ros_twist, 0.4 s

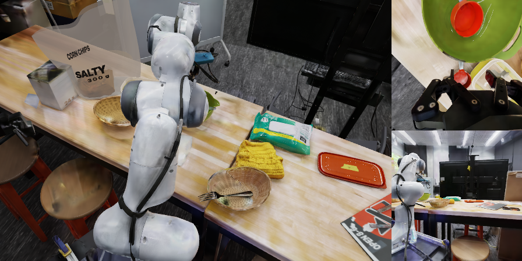R 540 472 102, -9 2 -100, -95 29 9, 70. Camera -107 -268 828, 49 49 -72, 72 -69 2

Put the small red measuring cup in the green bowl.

twist: {linear: {x: -0.004, y: 0.002, z: -0.089}, angular: {x: 0.01, y: 0.03, z: 0.04}}
gripper: {position: 0.029}
